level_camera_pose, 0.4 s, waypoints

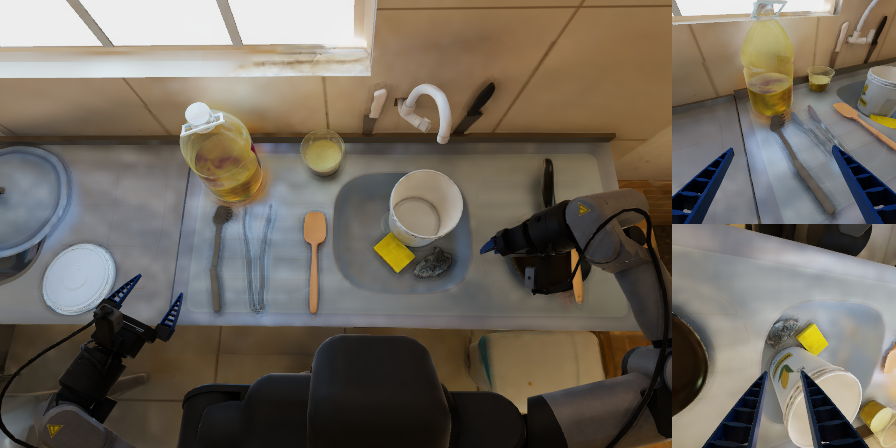R 336 872 208, -33 94 -3, -94 -33 -7, 36. L -409 817 114, 37 27 89, 92 1 -39, 101. Camera 999, -3 95 30, 100 3 0
R584718302467594497406467493036 L398704278537527589592501461101

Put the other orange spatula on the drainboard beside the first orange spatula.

R624717303485599503401484505038
